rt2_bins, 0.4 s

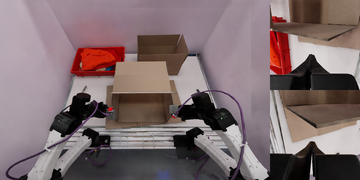R 139 -233 167, 39 43 -82, 91 -1 42, 0. L 163 220 204, 52 -52 -68, -80 -3 -59, 0. Camera -122 25 855, 51 2 -86, 0 -100 -2

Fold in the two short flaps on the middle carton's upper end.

0 122 156 113 147 133 140 255 123 101 112 110 131 118 255
